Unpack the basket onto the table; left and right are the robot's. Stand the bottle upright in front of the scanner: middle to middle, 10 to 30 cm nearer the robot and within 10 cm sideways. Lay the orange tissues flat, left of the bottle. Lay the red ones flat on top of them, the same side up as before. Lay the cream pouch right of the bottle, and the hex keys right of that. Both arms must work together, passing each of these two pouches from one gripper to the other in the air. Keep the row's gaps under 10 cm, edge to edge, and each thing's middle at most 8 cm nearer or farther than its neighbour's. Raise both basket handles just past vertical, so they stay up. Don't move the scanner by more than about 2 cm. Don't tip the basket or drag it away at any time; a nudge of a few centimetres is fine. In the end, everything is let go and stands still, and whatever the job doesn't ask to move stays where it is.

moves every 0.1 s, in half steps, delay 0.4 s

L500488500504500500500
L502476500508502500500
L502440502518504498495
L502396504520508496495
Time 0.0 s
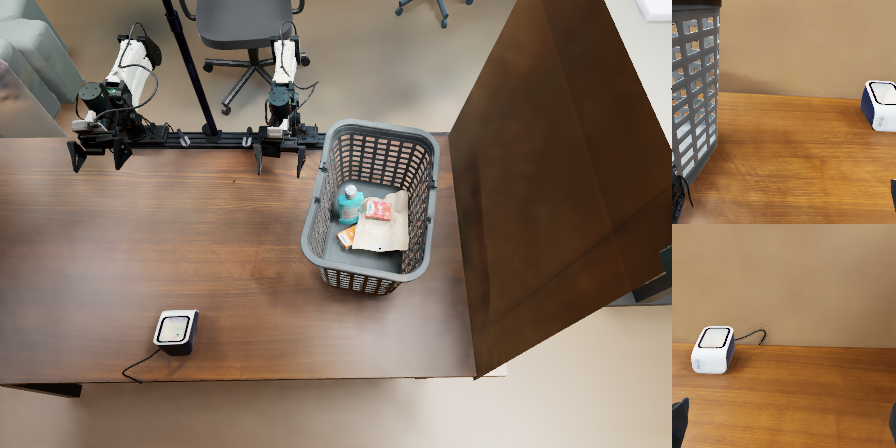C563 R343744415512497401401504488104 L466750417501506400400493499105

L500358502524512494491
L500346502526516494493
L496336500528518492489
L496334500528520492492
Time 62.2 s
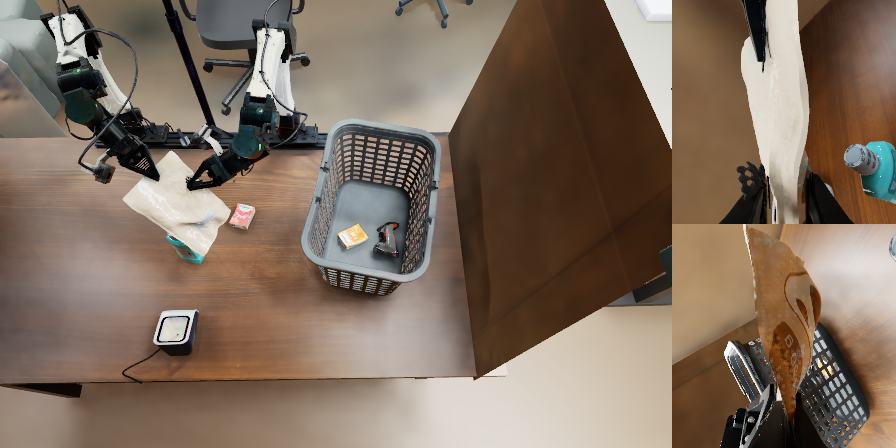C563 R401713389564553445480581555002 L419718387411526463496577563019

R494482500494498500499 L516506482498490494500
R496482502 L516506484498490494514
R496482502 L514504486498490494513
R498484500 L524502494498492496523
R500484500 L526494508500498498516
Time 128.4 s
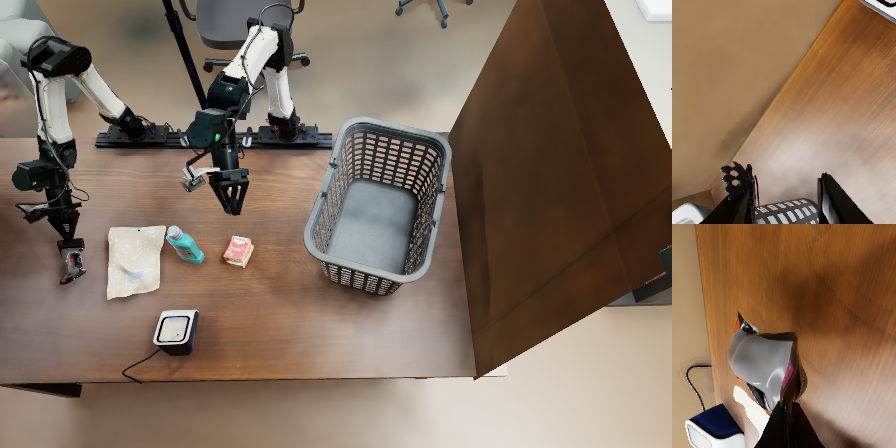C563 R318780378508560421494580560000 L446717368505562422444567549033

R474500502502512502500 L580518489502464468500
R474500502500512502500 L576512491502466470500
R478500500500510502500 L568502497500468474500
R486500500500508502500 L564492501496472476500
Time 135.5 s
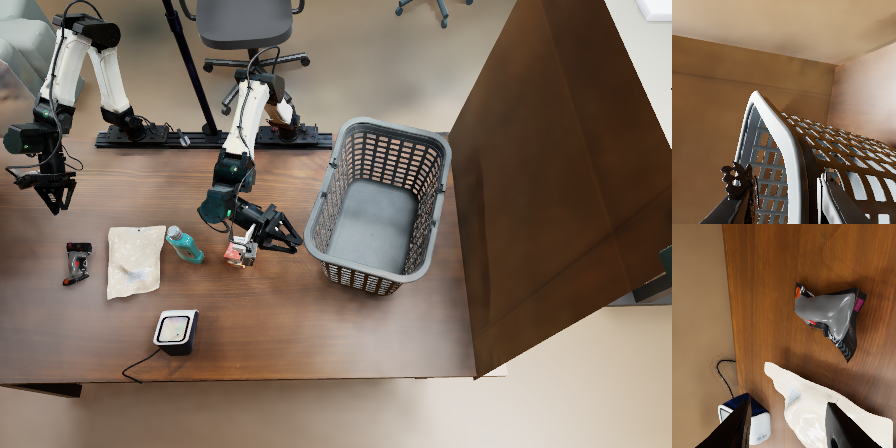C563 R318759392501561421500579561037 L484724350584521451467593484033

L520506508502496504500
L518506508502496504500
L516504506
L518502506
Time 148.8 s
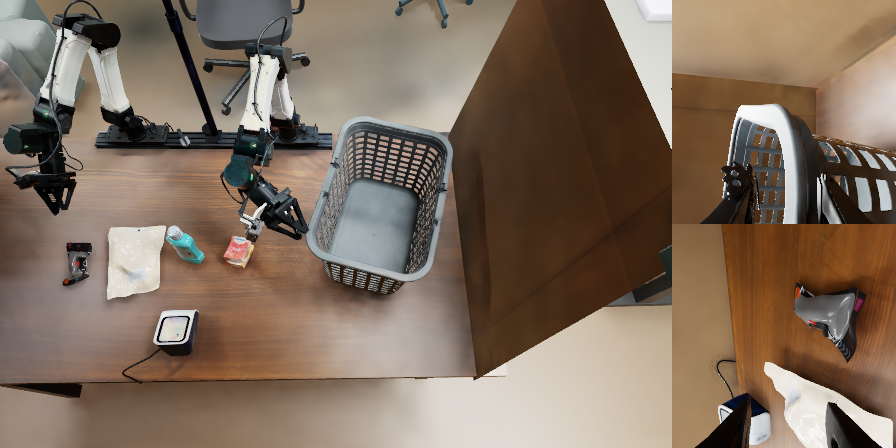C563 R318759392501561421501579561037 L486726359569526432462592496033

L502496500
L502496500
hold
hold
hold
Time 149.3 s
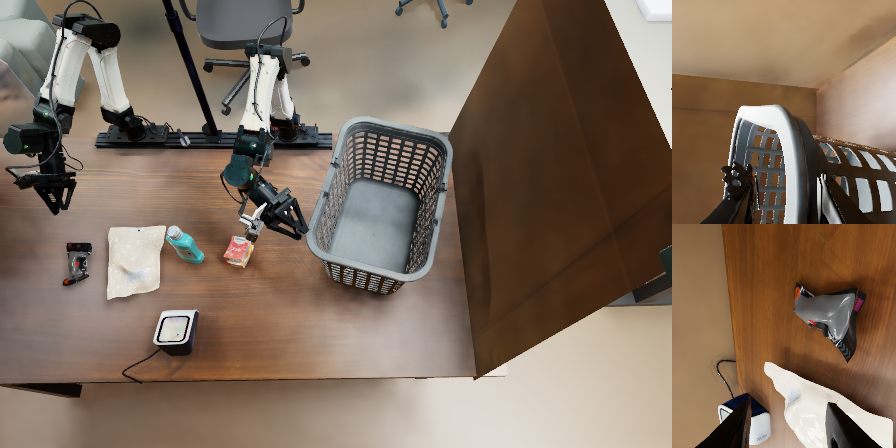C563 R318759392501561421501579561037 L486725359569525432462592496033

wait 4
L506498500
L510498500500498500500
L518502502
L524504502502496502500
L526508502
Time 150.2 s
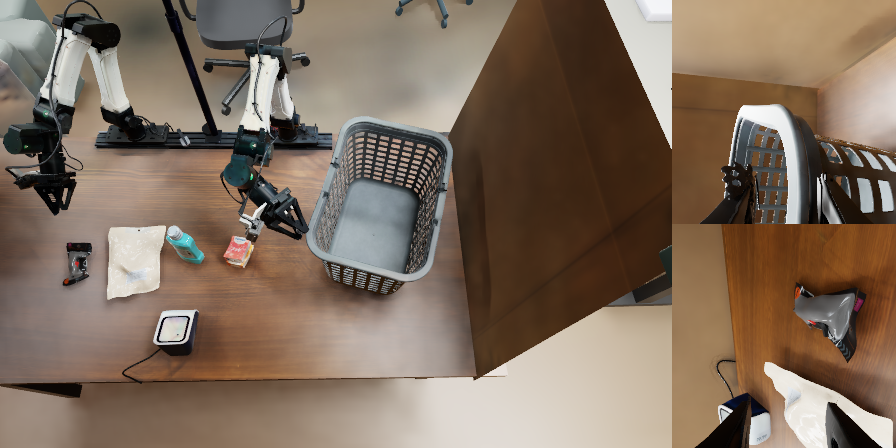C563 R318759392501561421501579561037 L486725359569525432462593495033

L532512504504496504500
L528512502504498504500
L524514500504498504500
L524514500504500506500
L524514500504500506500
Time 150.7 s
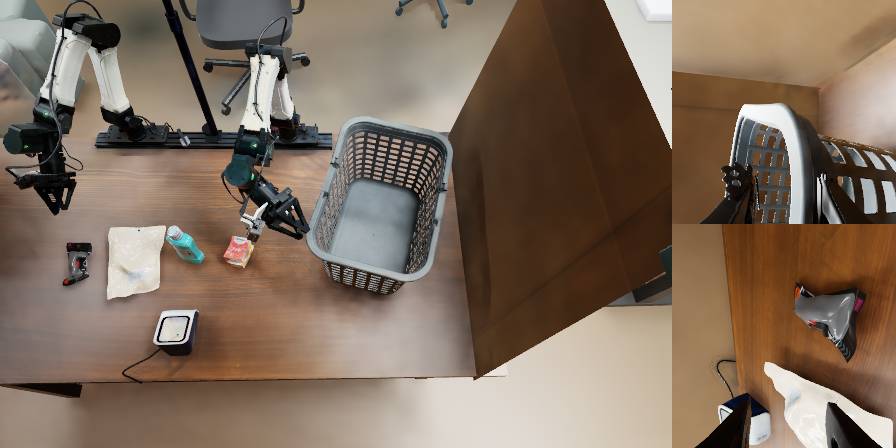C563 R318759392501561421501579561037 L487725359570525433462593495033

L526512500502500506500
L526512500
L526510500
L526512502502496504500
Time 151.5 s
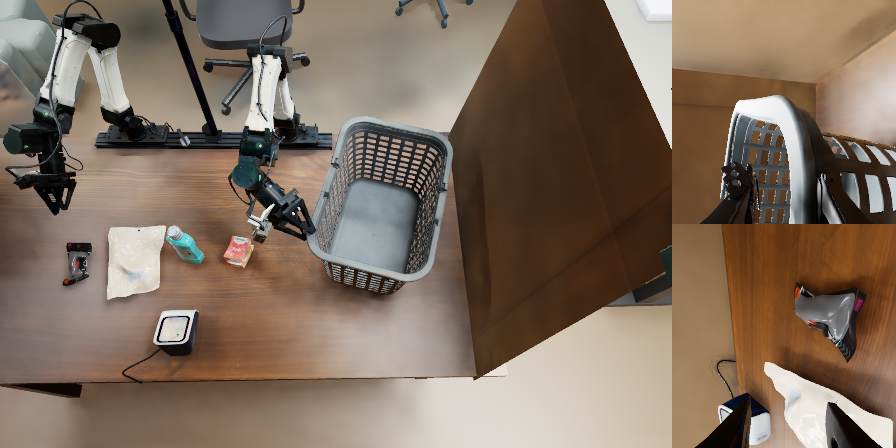C563 R318759392501561421501579561037 L490726359569527433461592497033

L524508504
L522508504
L516506504
L510504502
L504502502
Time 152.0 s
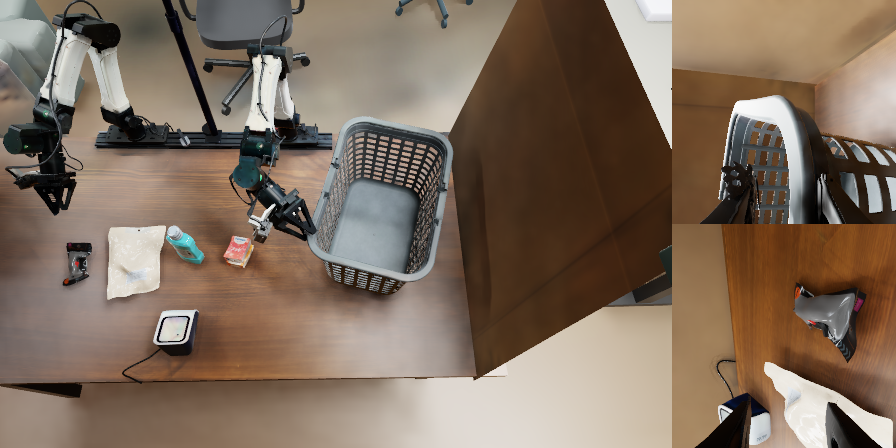C563 R318759392501561421501579561037 L491727359569527433460592497033

hold
hold
hold
hold
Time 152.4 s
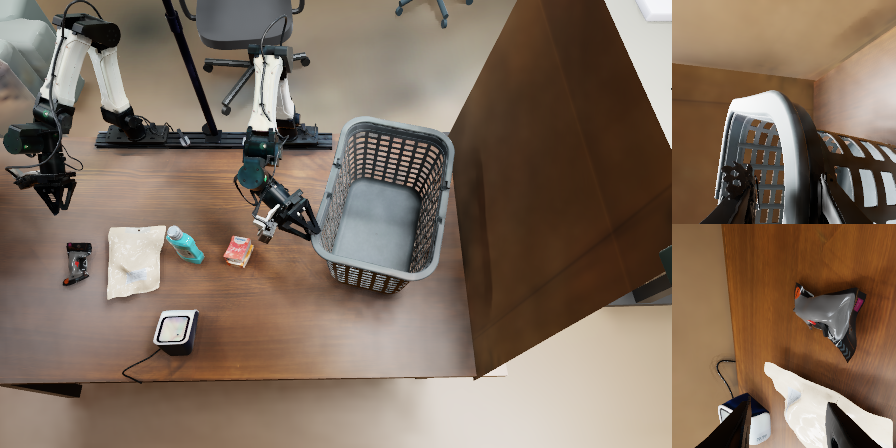C563 R318759392501561421501579561037 L493727359570529434459591496033

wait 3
L500496500
L498492498
L494484498496502496500
L494480498496500494500
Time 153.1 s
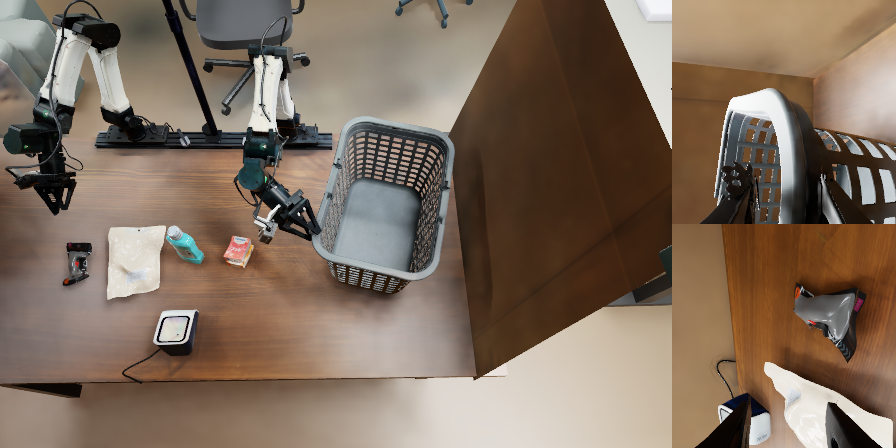C563 R318759392501561421501579561037 L494728359570529435460591497033

L496474498494498492500
L496466500492498490500
L496458500492496488500
L494450502490496486500
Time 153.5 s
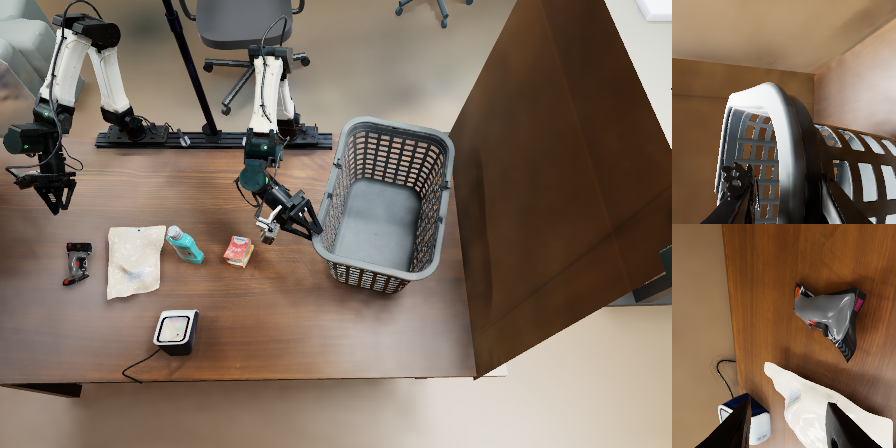C563 R318759392501561421501579561037 L494728360571529436460592497033

L492452500490498488500
L488452500490500488500
L486460498492502492500
L484466498492504496500
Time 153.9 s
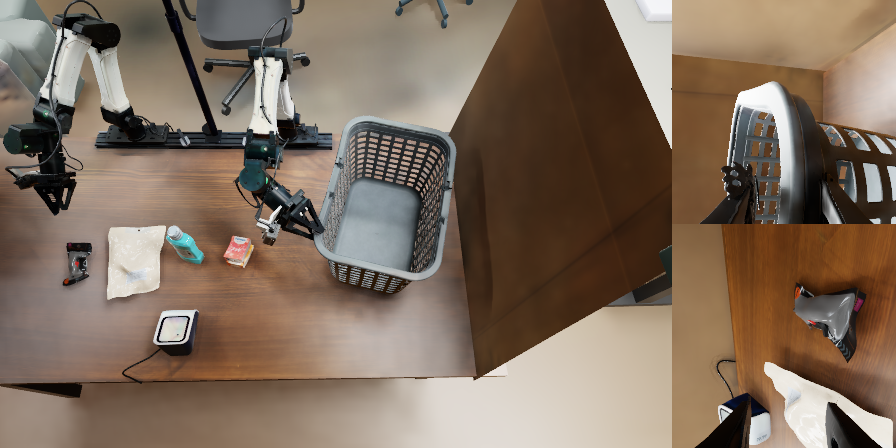C563 R318759392501561421501579561037 L496727360574525438464593495033

L482470498492506498500
L482472496492506498500
L482472496492504498500
L482472498490504498500
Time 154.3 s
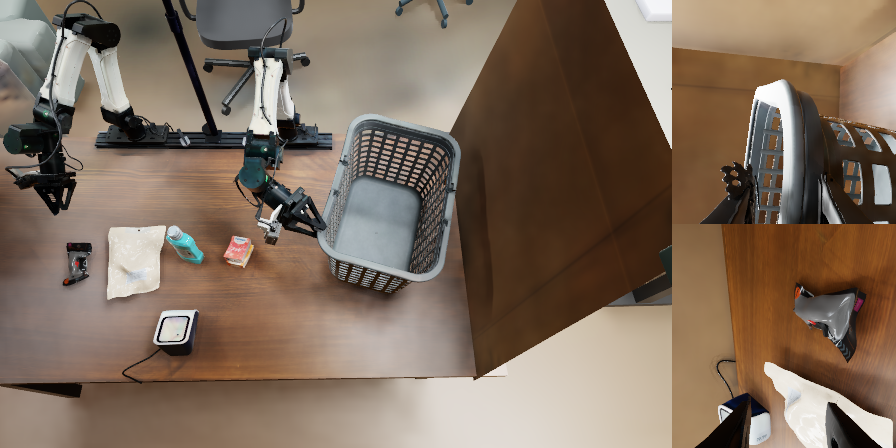C563 R318759392501561421501579561037 L497724360577521440469595493033

L484474498492504500500
L482478498494506500500
L486482498494506500500
L490484500494504500500
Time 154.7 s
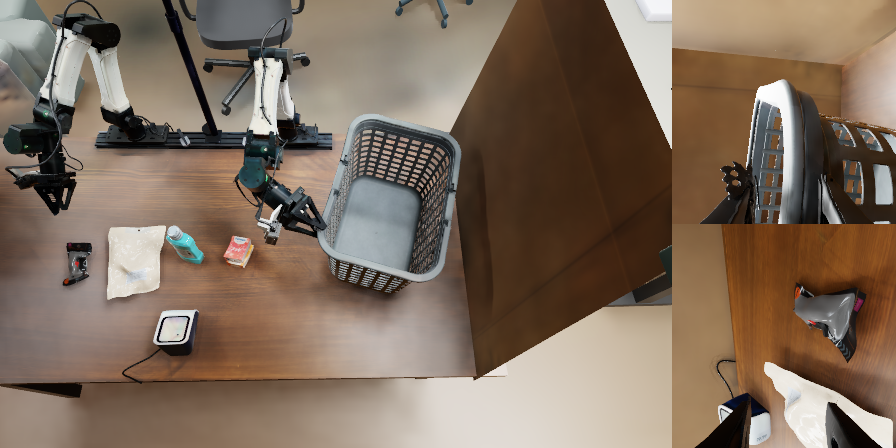C563 R318759392501561421501579561037 L497723360577520440470595493033

L496484502
L498490502
L498490504
L498490502
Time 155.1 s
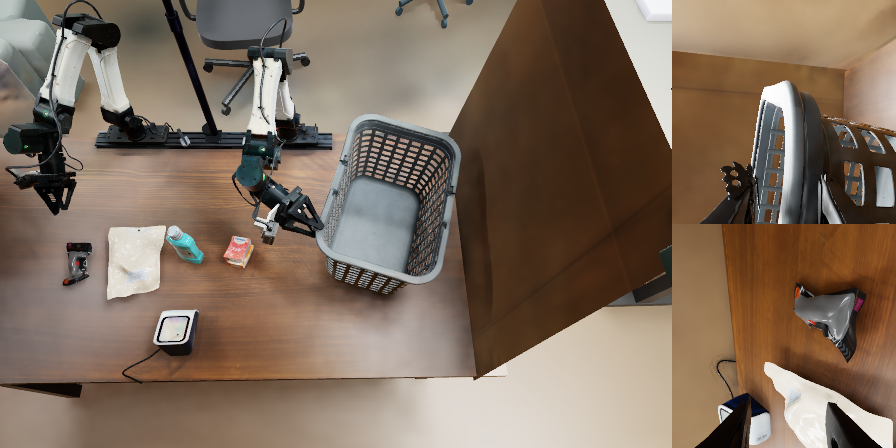C563 R318759392501561421501579561037 L495722359577519439470595492033

L498494502
hold
L504512500
L514522500508496500500
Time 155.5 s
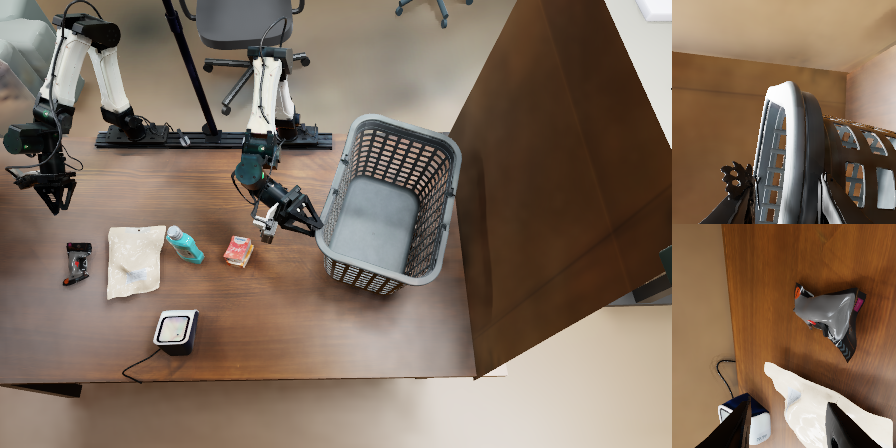C563 R318759392501561421501579561037 L495721359577518438471595491033

L518524502508494500500
L516522500508494500500
L510520498506496500500
L504518496
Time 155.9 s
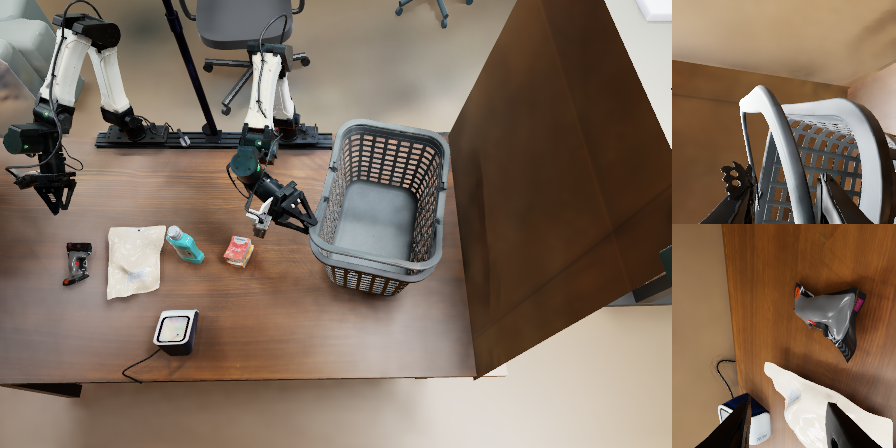C563 R318759392501561421501579561037 L492717359574516435469594488033

L502516496
L502516496
L500512496
L500508496
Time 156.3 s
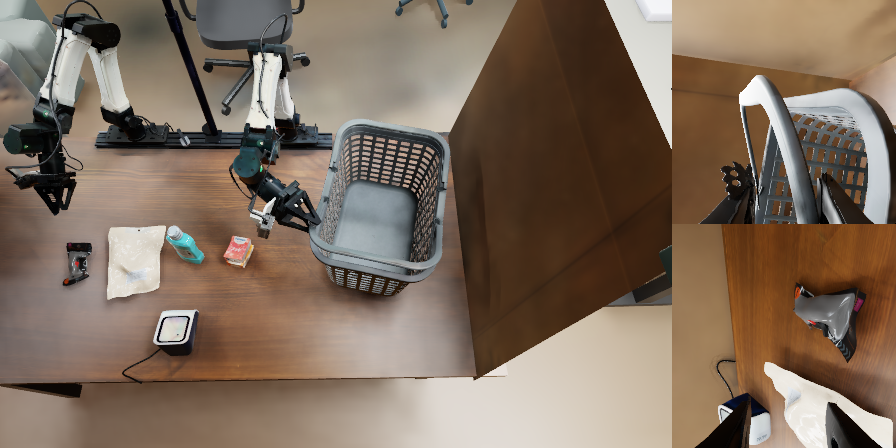C563 R318759392501561421501579561037 L494718360575516436470595489033

hold
hold
hold
hold
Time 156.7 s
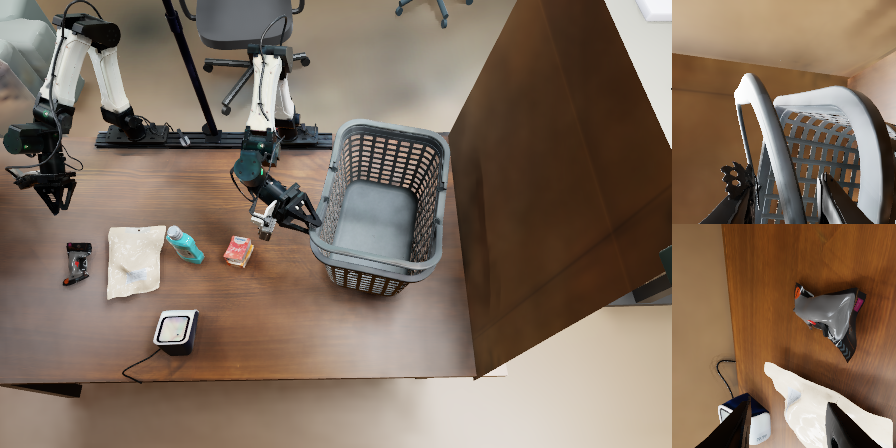C563 R318759392501561421501579561037 L494720360576517437470595489033

L498496498
L496494494500504500500
L494490490496508500500
L490486484494510500500
L488484480494514498500
L486484478496516498500
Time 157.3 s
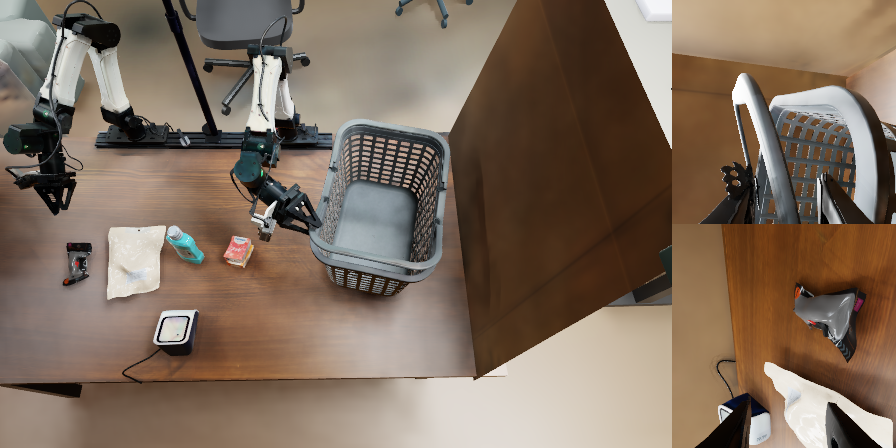C563 R318759392501561421501579561037 L494720359576518437470595490033

L486486478498516498500
L486488478498516498500
L496490480498514500500
L504496482500512500500
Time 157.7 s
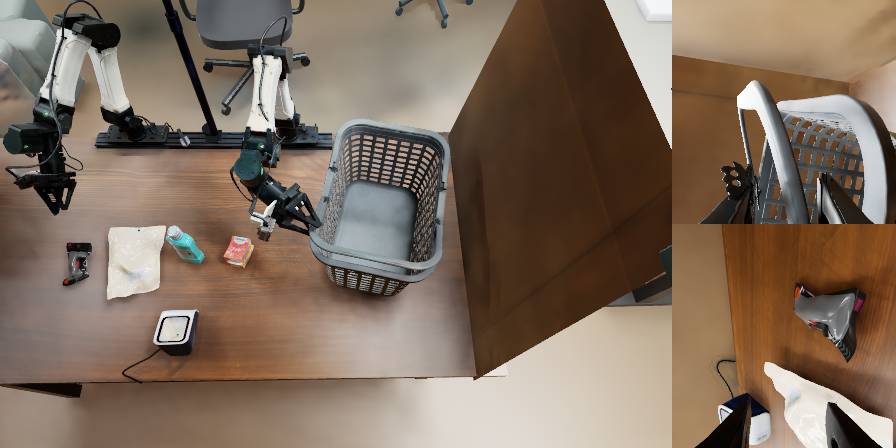C563 R318759392501561421501579561037 L494719359575516436469594487033

L512500486500510502500
L514504488502508502500
L512494492498506500500
L510486498496500498500
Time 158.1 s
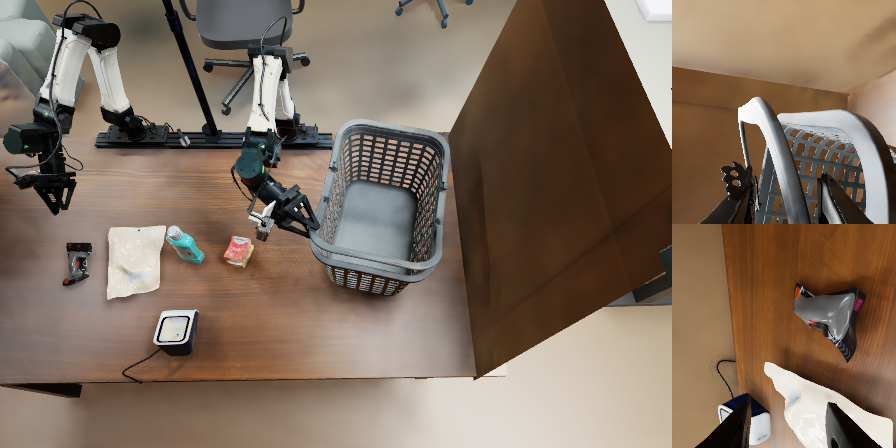C563 R318759392501561421501579561037 L494718357572515432469594488033

L508476504484494504500
L508468510474488512500
L510460516464482518500
L512454520456478522500
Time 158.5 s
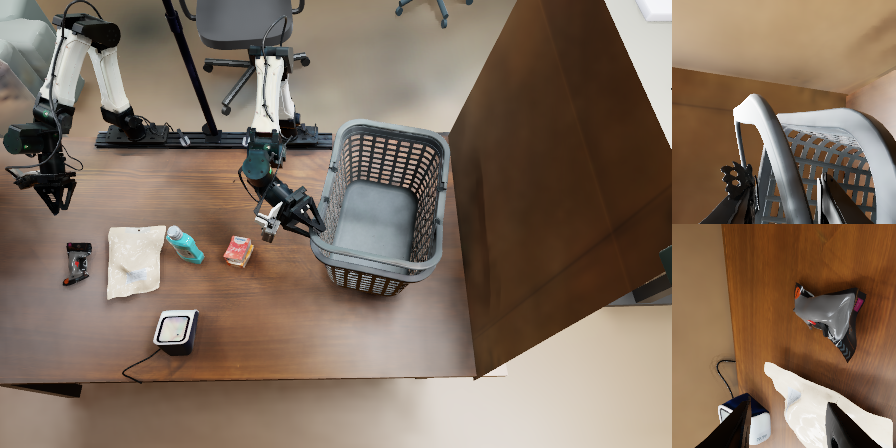C563 R318759392501561421501579561037 L497719356571516432468594488033

L510448526450478524500
L510448530448476524500
L508446534446476524500
L506442538446476524500
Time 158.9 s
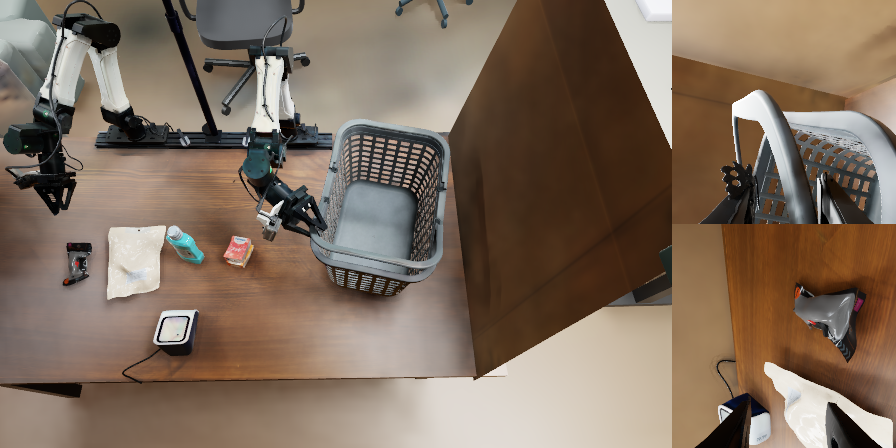C563 R318759392501561421501579561037 L497718356573515433463590479033

L506438540444476524500
L506434544442476524500
L506432550440476524500
L506428556438478527500
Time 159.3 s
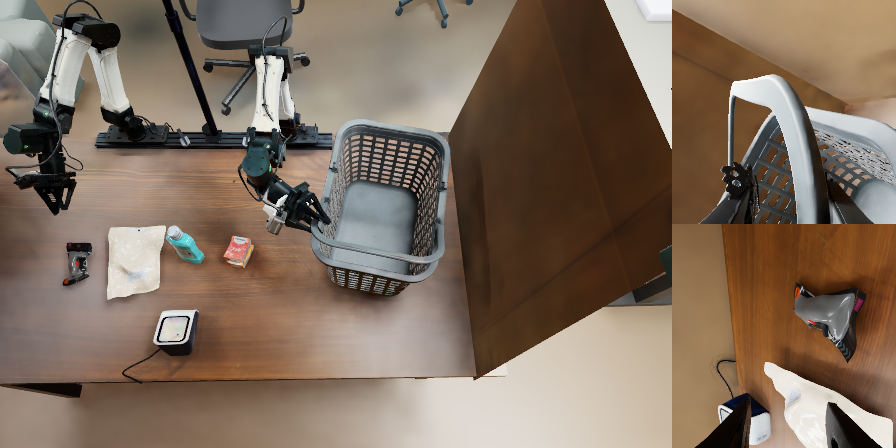C563 R318759392501561421501579561037 L499716358577512438456581461033

L509426562436480527500
L509430566436484525500
L509438570438488525500
L509452570442492524500
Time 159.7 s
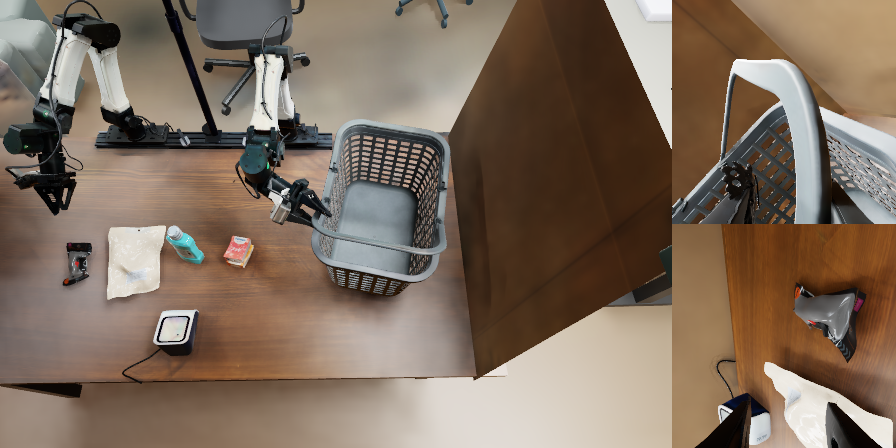C563 R318759392501561421501579561037 L500713361583509444452562438033

L509468570446494524500
L511476568446494524500
L513482564450494522500
L510486558456494520500
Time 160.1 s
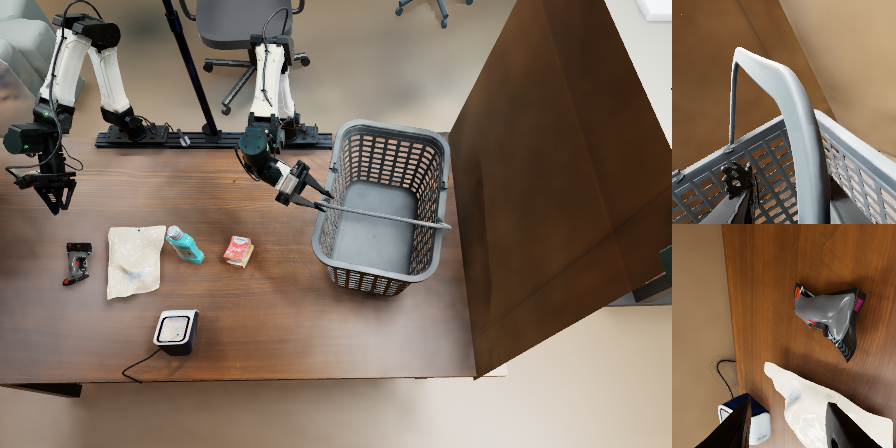C563 R318759392501561421501579561037 L502704369586504449451535420033

L510490546468496514500
L508494542472496512500
L508496538476496510500
L508498538480496510500
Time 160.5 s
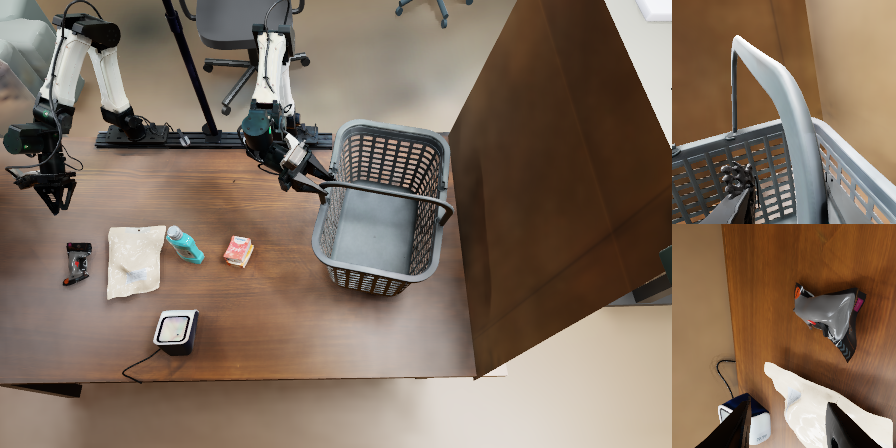C563 R318759392501561421501579561037 L503701377587502450450509414033

L508498536482496510500
L506498532486496506500
L506500532486496506500
L506504532488498506500
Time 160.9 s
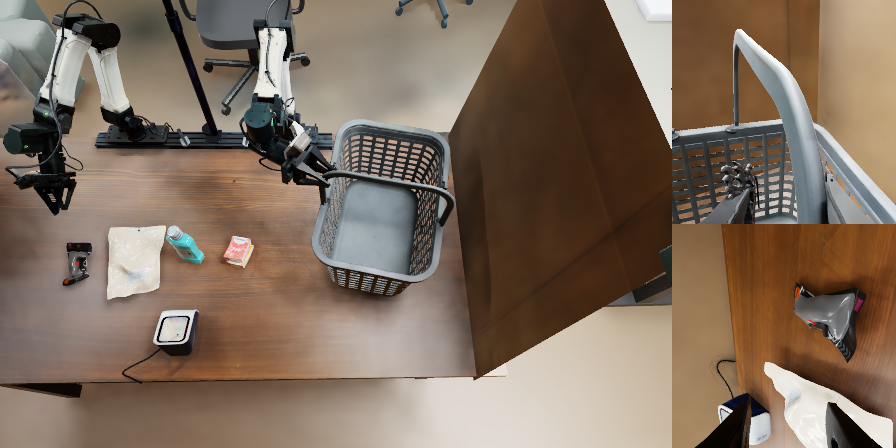C563 R318759392501561421501579561037 L504700381587501451451494413033

L504504530490498506500
L504502526492498504500
L502504520
L502506518
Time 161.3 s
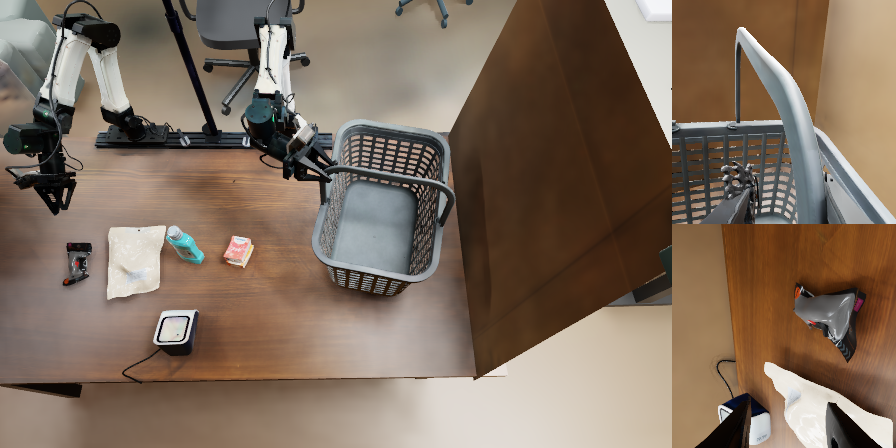C563 R318759392501561421501579561037 L504699383588501452453485413033

L502506516
L502506516
L502504512
L502502508
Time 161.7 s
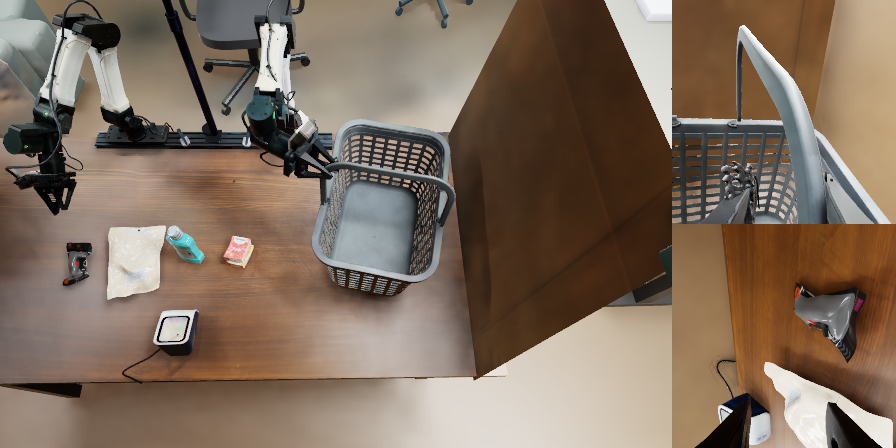C563 R318759392501561421501579561037 L505699385588501452454480414033

hold
hold
hold
hold
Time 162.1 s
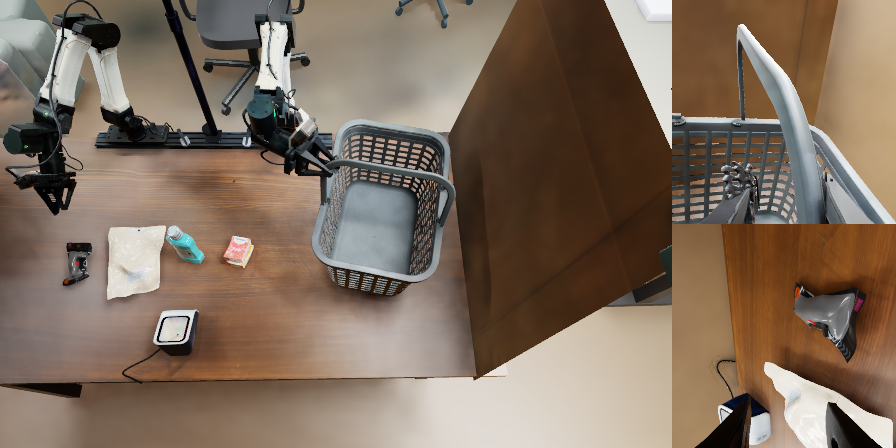C563 R318759392501561421501579561037 L505700386588501453454480414033

L500500502
L500500504496500500500
L500502506494500500500
L502502508494500502500
L502502506
hold
L500500502498500500530
